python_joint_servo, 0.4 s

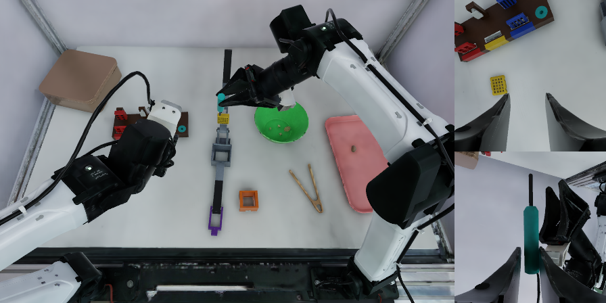R joints 23 113 111 -67 -42 103, 352 -2 256, -3 72 -70, -95 -23 -20, 15. L joints -42 69 48 -25 -28 -6, 281 162 157, 77 -5 -63, -28 -92 -26, 37. Camera 1 4 715, 44 -2 -90, 0 -100 2
right.servo_j([0.406, 1.979, 1.944, -1.176, -0.732, 1.803])
right.gripper.move(0.015)
left.servo_j([-0.727, 1.204, 0.835, -0.436, -0.490, -0.096])
left.gripper.move(0.037)

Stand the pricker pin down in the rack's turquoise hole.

right.gripper.move(0.000)
left.servo_j([-0.793, 1.175, 0.815, -0.298, -0.575, -0.105])
